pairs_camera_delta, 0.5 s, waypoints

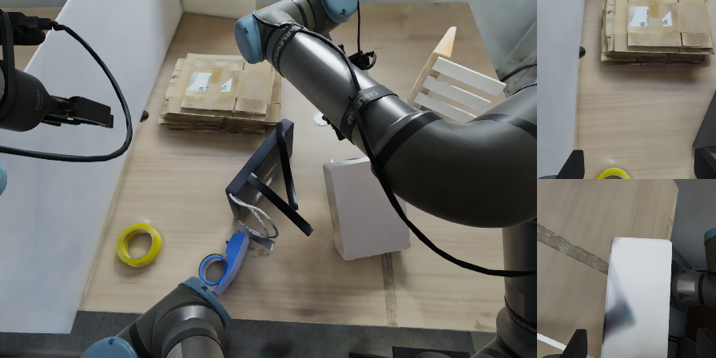R 192 -90 708, 43 88 22, 15 17 -97, 87. L -301 -95 503, 10 1 99, 99 5 -10, 87. Camera 791, -4 -46 -89

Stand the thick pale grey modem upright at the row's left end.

R: position x=+26 y=+69 z=+17 rotation rx=-2.5 ry=+4.2 rz=+0.7
